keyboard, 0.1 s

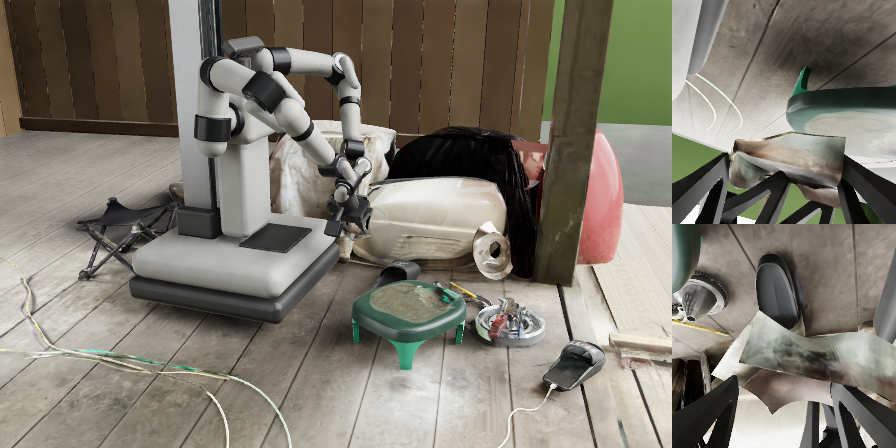R 60 649 1742, 28 87 40, -84 1 55, 58. L 29 656 1790, -9 76 -64, 94 28 20, 66. Camera 912, 0 34 94, 100 0 0

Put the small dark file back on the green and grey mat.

R> x11 L> x16
